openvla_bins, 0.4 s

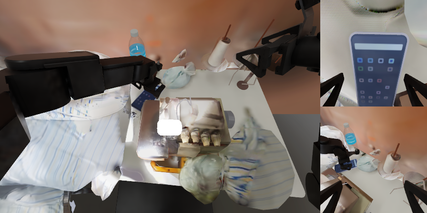R 237 -146 358, -50 -38 78, 82 -50 28, 99. L -54 -69 676, 1 48 88, 84 47 -27, 99. Base. Camera 577, 0 -49 -87

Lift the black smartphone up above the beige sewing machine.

128 128 128 128 128 128 255 127 136 131 125 127 129 254 128 128 128
